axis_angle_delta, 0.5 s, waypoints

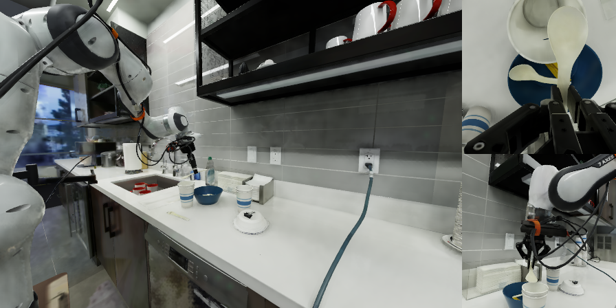R 587 257 187, 26 -11 -96, 48 88 3, 12. Camera 111 -438 359, 74 67 -9, 67 -74 0

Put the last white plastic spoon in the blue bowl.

position: 7.1 -1.7 0.2; rotation: -0.90 -0.42 0.12 3.2; gripper: 0.0
